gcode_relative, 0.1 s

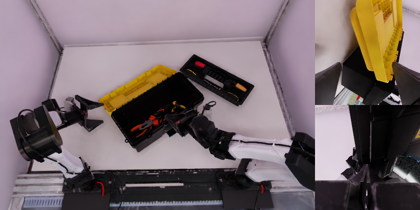R 216 -22 153, 78 54 -32, -25 -19 -95, 0. L 287 278 73, 59 -69 -42, 43 -17 88, 88. Camera -199 -9 956, 51 3 -86, -1 -100 -4

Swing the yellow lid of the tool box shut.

T1 G91 G1 X0.1 Y-0.3 Z-1.7
T2 G91 G1 X4.7 Y-6.2 Z0.0 A0.0 B0.1 C0.4 S88.3
